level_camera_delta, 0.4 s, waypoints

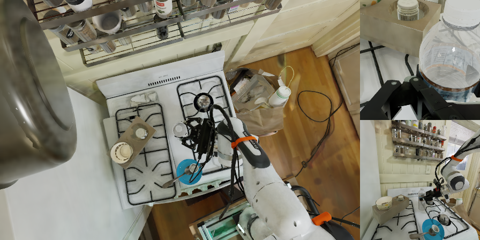R -4 1081 78, -87 45 21, 24 0 97, 55. Camera 1232, 0 99 11, 100 0 0

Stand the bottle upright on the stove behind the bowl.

R490508504501500503459
